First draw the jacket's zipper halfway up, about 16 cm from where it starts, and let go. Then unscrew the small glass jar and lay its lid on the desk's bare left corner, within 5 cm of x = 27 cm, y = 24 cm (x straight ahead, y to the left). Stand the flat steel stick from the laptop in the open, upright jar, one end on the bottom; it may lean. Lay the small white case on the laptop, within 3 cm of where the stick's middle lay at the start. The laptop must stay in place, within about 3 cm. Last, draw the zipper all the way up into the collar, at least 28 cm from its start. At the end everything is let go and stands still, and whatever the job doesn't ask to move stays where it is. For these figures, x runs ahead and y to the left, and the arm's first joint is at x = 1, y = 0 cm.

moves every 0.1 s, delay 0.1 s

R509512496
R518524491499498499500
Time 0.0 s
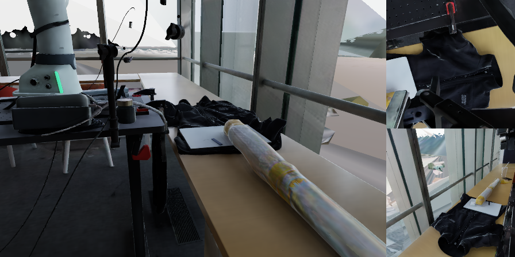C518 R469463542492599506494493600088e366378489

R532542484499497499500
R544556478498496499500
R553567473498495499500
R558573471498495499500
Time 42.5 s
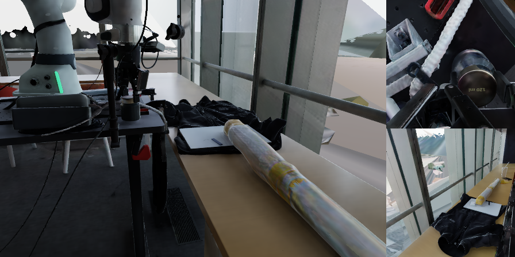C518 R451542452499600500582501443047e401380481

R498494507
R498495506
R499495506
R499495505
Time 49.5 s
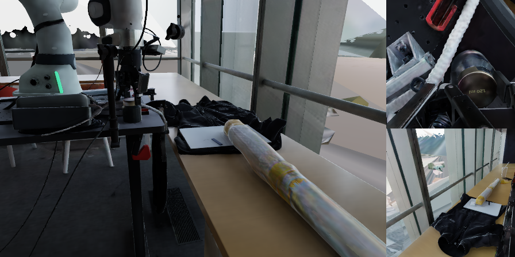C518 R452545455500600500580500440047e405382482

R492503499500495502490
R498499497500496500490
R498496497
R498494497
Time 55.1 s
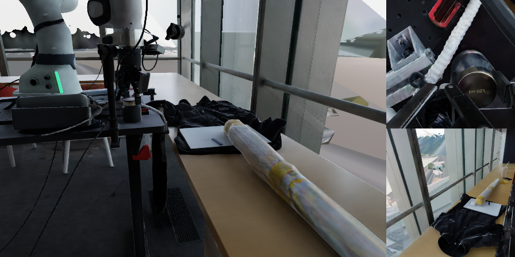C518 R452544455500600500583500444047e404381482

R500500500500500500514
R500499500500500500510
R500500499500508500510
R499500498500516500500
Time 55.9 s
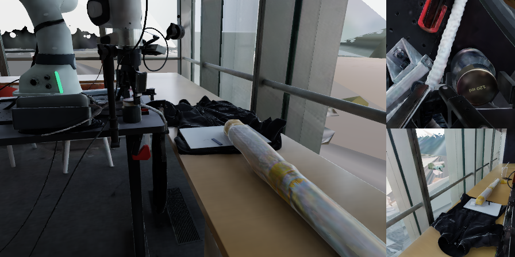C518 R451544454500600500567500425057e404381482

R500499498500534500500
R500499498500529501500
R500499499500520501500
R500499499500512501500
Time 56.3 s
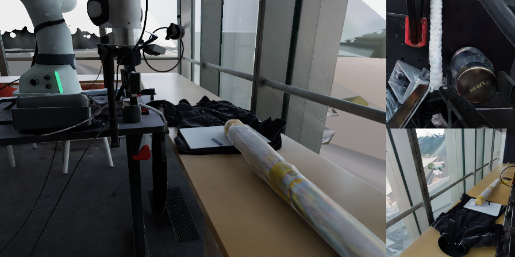C518 R451544453500600499540499408057e404381482

R500500500500507501500
R499500500501504501500
R499500500501503501500
hold
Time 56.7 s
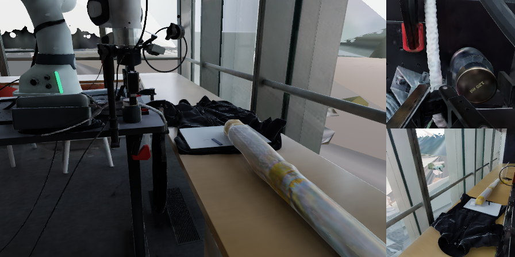C518 R451544453501600499535499406057e404381482

R499500500501502501460
R499500500501502501460
R499500500501501501460
R499500500500500501460
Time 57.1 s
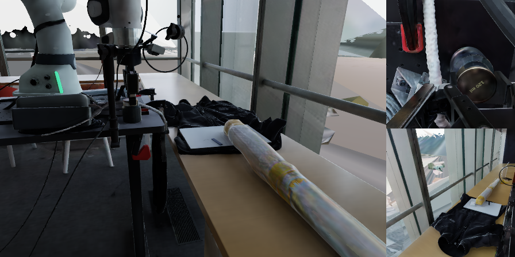C518 R451544453500600500533499405048e404381482

R500500500500500500460
R500500501500500500460
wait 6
R493505502500499502490
R486510504501499504490
R482513505501499505490
R478516506502499506490
R477517506502494506490
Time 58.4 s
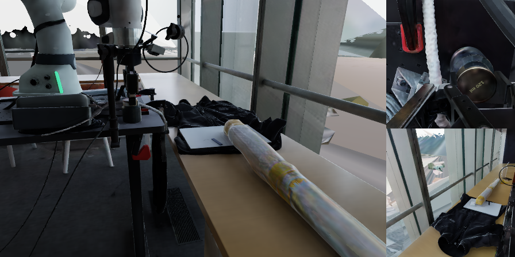C518 R451544453500600500532500405048e404381482

R476518507502489507490
R476518507502482507490
R476518507502477507490
R476517506502474507490
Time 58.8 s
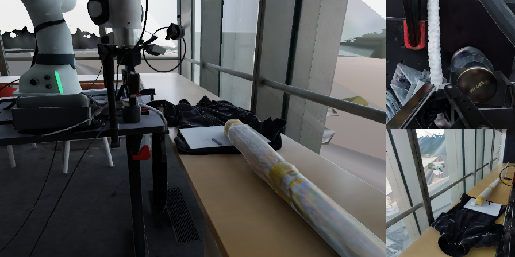C518 R451544453500600500539500408048e404381482

R500500500500500500490
R500500500500500500490
R503500496500503500490
R502500495
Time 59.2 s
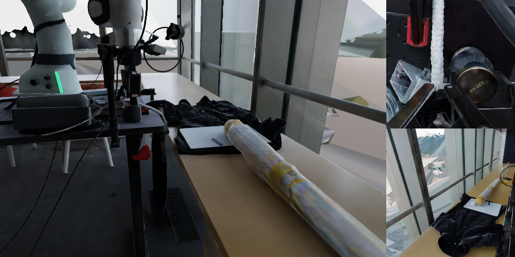C518 R451544454500600500543501410048e404381482

R502500495
R502500495
R501500496
R501500496
R501500497
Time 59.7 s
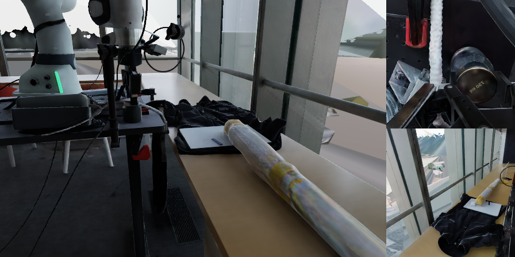C518 R452544453500600500543501410048e405382482

R501500498
R500500498
hold
hold
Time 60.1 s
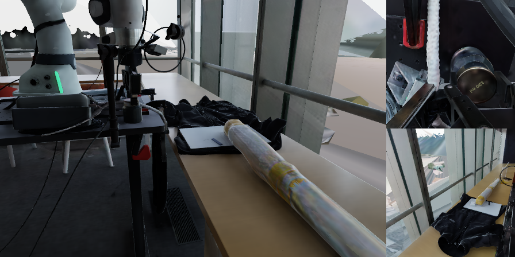C518 R452544453500600500542500409048e405382482

hold
hold
R499497500
R500493500500501500490
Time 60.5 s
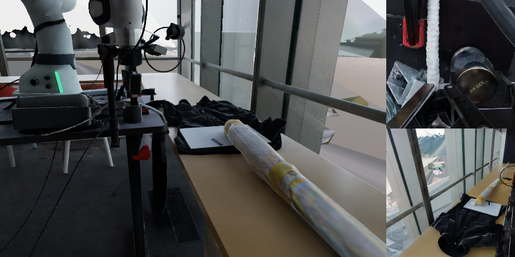C518 R452544452500600500542501409048e405382482

R498493500
R497493501500503499490
R498497503
R499500506
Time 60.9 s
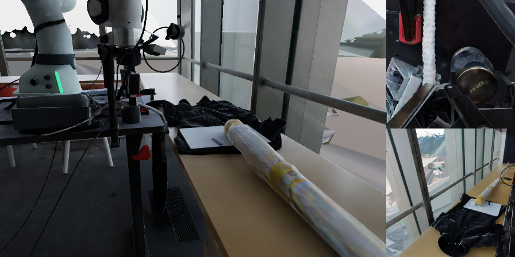C518 R451544451499600500542501409048e405382482

R495504508500502500490
R492507509500500501490
R489509510500500502490
R486511510500499503490
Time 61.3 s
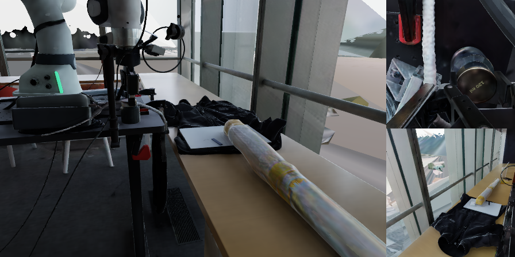C518 R451544451499600501540501408048e405382482

R484513511500499504490
R481515512500499505490
R480516512500499505490
R479517512501499505490
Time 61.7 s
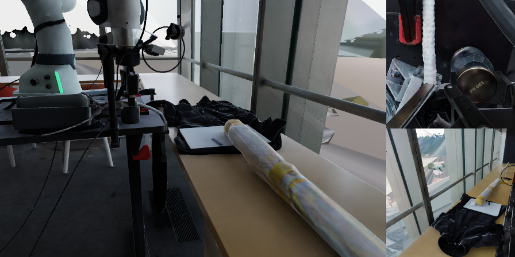C518 R451544451499600501539501408048e405382482

R479517512501499505490
R478517512500499506490
R478517512500499506490
R478517512500499506490
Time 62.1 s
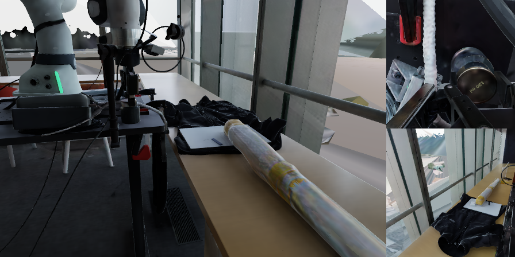C518 R451544451500600502539502408048e405382482

R478517512500499506490
R478517512500499506490
R478517512500499506490
R478517512500499506490
R478517512500499506490
R478517512500499506490
R478517512500499506490
R478517512500499506490
R477517512500499506490
R476518512500499507490
R476519513500494507490
R475519513500489507490
R475519513501482507490
R475519513501478507490
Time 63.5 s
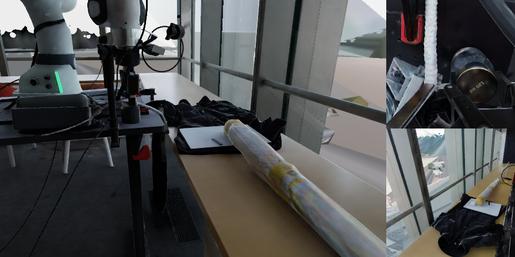C518 R451544451500600502543502410048e405382482

R474519512501476507490
R474519511500476507490
R473519510500479507490
R473518509500481506490
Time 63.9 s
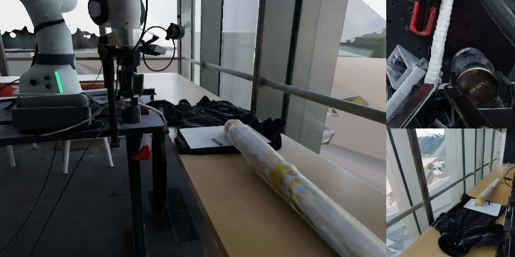C518 R451544452500600502560502420048e405382482

R500500500500500500490
R500500500500500500490
R500500500500503500490
hold
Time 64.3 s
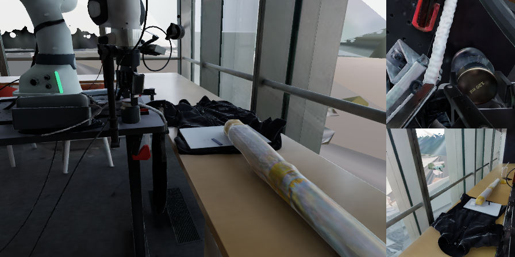C518 R451544452499600502564502423048e405382482

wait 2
R501497501499502500490
R501494501497502500490
R501491501
R501488503
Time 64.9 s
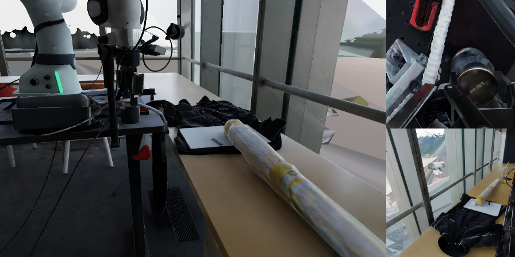C518 R451544451499600501563502422048e405382482

R501487504
R500487506
R500489507
R499492507
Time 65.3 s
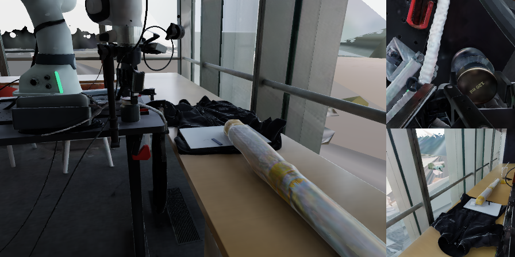C518 R451542450498600499562501422048e402381481

R498494508
R498495507
R498495507
R499496505
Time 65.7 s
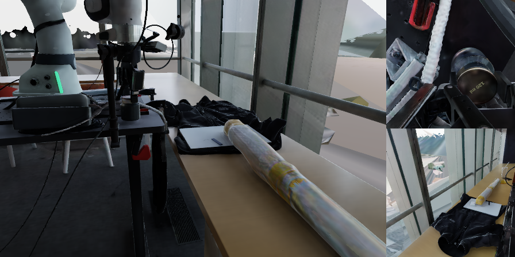C518 R451542451499600500562500422048e400380481

R500497503
hold
hold
hold
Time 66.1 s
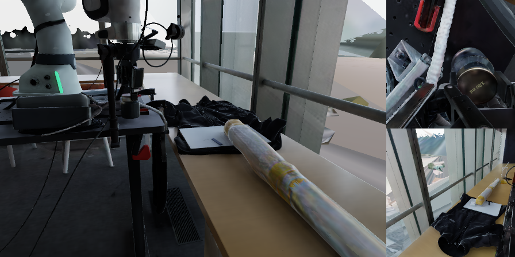C518 R451540453500600500562500422048e398380481

R500502498
R500502498
R501504500
R502507502
R502508503
R502511502
R502512501
